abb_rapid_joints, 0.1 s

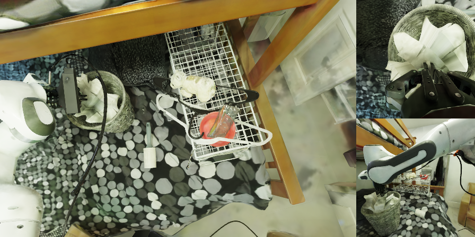R joints 31 36 15 -76 -31 126 -67, 637 490 312, 40 -1 -92, -77 -54 -33, 11. Camera 587 14 1070, 22 13 -97, 51 -86 1
MoveAbsJ [30.5,36.0,15.3,-75.7,-31.1,126.0,-66.6], vmax, fine, tool0;
g_MoveTo 10.7;

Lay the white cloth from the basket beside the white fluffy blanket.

MoveAbsJ [30.5,21.3,16.1,-87.8,-29.2,127.7,-56.4], vmax, fine, tool0;
g_MoveTo 0.1;
